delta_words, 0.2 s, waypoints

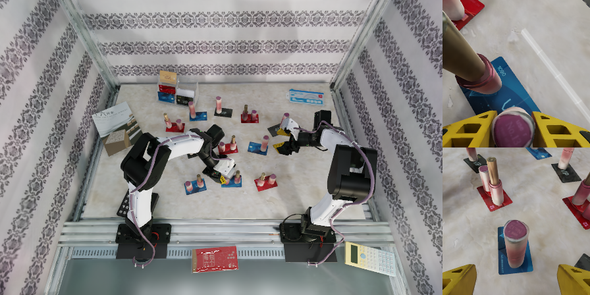R 215 847 518, -81 50 30, 35 0 94, 60. L 5 920 383, 53 76 -37, -58 0 -82, 24. Camera 957, -1 87 50, 100 2 0

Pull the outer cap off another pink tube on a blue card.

R left 4 down 5 away 6 cw 1 tipright 1 close 1 L right 0 tipaway 0 open 28
